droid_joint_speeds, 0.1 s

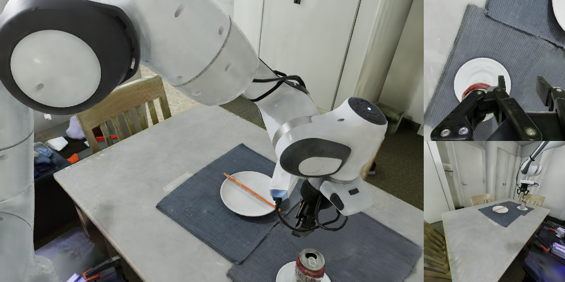R joints -23 17 -4 -119 13 130 28, 513 -222 170, -2 19 -98, 91 41 6, 41. Camera 28 -430 783, 56 57 -60, 72 -70 0

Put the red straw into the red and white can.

[-0.02, 0.26, 0.10, 0.30, 0.38, -0.32, 0.09, 0.50]
